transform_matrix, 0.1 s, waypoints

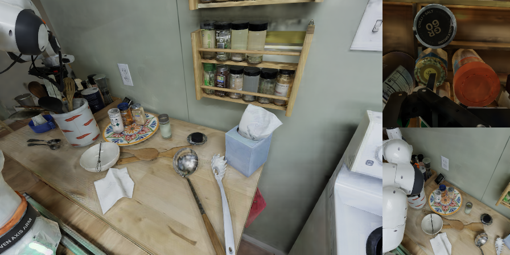R 508 510 116, -1 0 -100, -4 100 0, 88. Camera 32 -528 525, 68 43 -59, 48 -87 -8
matrix: -0.999 -0.039 -0.007 0.508 -0.039 0.999 -0.003 0.510 0.007 -0.002 -1.000 0.116; gripper: 0.088

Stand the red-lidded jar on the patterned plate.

matrix: -1.000 -0.027 0.001 0.512 -0.027 1.000 0.001 0.515 -0.001 0.001 -1.000 0.114; gripper: 0.035
